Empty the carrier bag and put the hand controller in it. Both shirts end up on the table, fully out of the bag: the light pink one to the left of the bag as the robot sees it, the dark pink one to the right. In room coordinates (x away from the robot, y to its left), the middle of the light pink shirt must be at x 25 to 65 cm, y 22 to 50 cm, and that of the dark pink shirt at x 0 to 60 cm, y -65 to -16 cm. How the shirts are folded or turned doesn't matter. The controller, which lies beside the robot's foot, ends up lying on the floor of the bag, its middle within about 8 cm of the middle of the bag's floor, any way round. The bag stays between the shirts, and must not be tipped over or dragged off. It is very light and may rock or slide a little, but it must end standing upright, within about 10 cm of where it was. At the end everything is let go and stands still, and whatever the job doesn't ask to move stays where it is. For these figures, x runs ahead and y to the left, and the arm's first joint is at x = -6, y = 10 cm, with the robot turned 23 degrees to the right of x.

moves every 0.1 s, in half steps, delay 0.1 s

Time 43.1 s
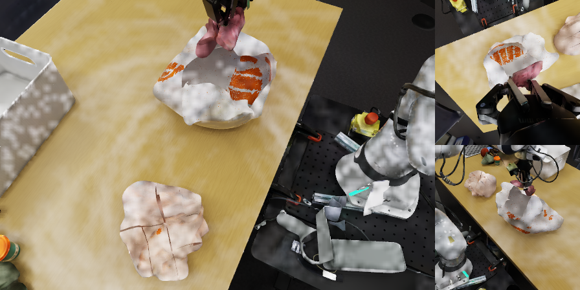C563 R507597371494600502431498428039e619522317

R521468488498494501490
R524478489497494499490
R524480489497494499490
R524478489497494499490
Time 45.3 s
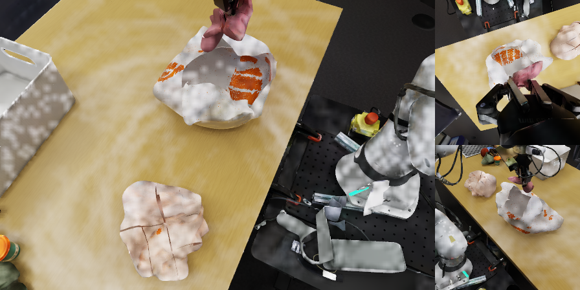C563 R510592369494600501434497425039e623523317

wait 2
R510502522500498500490
R524502544501496502490
R540502568499492503490
R551502582499490503490
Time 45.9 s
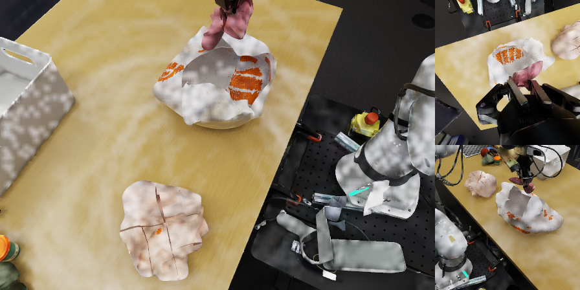C563 R512593373494600502435498424039e623523317

R556502584499488503490
R558502584501488502490
R556500580501488502490
R556500580501488502490
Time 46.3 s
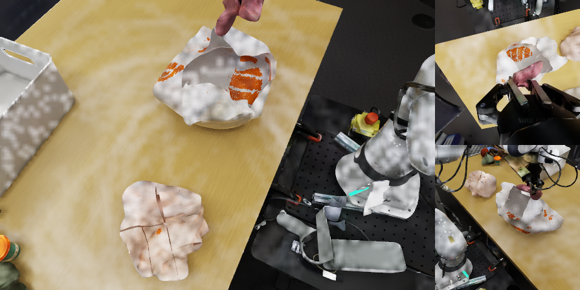C563 R520594386494600501439497421039e624523318

R541498556499492503490
R540498559499490503490
R542496564501490502490
R548496577501488502490
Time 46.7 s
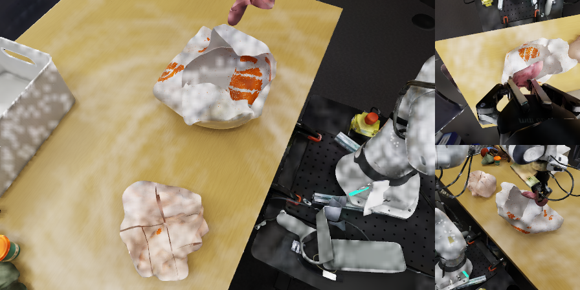C563 R526595395493600501443497418039e625523319

R537496562500492500490
R539496566500492500490
R539498572500490500490
R544498583500488500490
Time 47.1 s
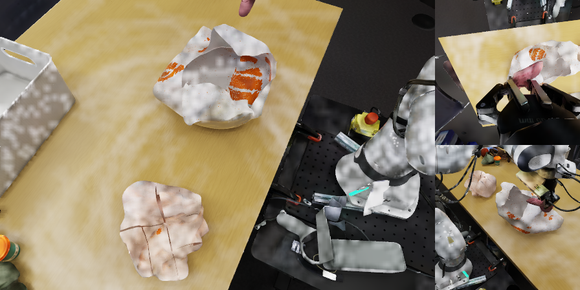C563 R532595404492600501447497415039e625523321

R535498568500490500490
R536502569500490500490
R537508571502488499490
R544514581502486499490
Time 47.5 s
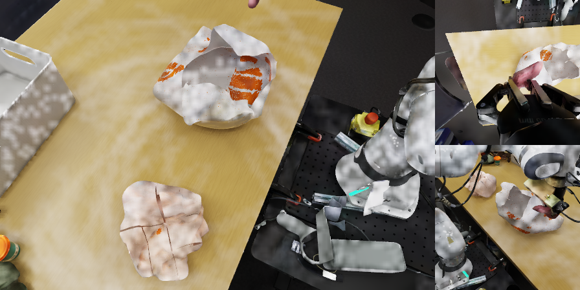C563 R538596414491600501452497412039e623523323

R534510566500490500490
R536520565500492500490
R534528566500492500490
R539538570500490500490
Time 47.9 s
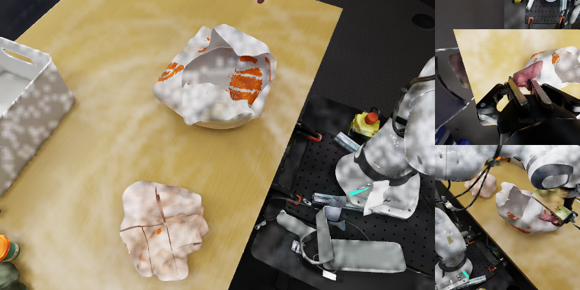C563 R544600423491600501456497410039e620522326

R529530555500494500490
R524542548
R519552542
R519568542
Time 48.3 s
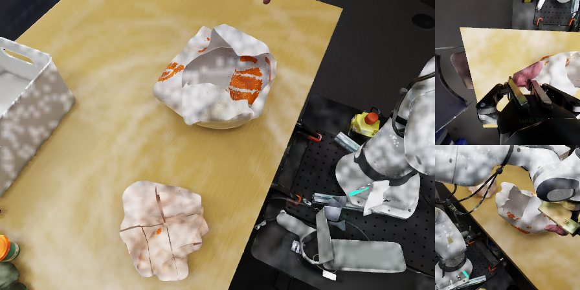C563 R549607431492600503459499409039e617522329

R514556531
R509566520495500504490
R503572512495500504490
R502586510496500506490
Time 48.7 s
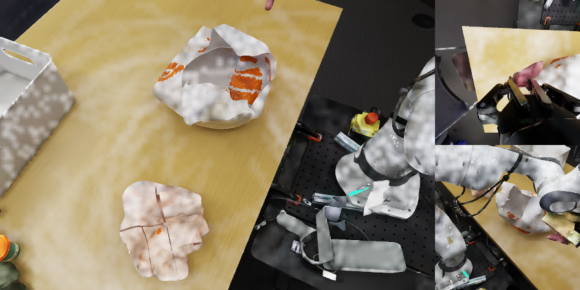C563 R551617436493600503459500409039e612521332

R502568505495500504490
R504572505495502504490
R502574505496502506490
R501580506496502506490
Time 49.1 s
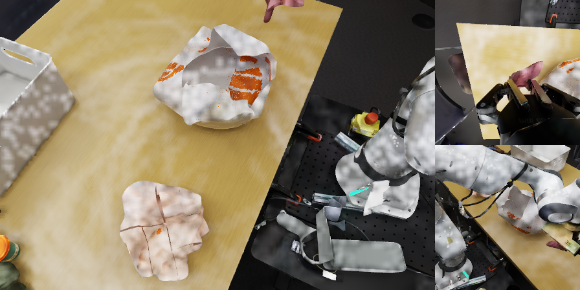C563 R552628437493600502460500409039e607522335

R507584506496502506490
R509584505495502504490
R511576504495502504490
R512568501
